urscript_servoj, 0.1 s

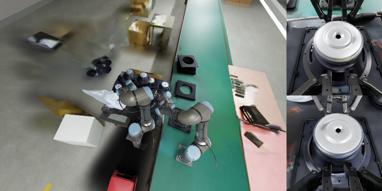R joints -36 -120 -109 -15 107 -30, 436 236 70, 2 53 -85, 100 -4 0, 32. L joints -46 -105 -117 -75 65 -218, 442 362 67, -2 -61 -79, -100 4 0, 32. Camera -263 91 1304, 51 19 -84, 37 -93 1
servoj([-0.6215, -2.0919, -1.8988, -0.2686, 1.8750, -0.5173]) # right
rq_move(162) # right
servoj([-0.8060, -1.8392, -2.0461, -1.3048, 1.1373, -3.8091]) # left
rq_move(162) # left

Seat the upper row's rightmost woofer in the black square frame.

servoj([-0.6211, -2.1027, -1.8986, -0.2555, 1.8752, -0.5173]) # right
rq_move(161) # right
servoj([-0.8067, -1.8514, -2.0530, -1.2897, 1.1362, -3.8086]) # left
rq_move(161) # left
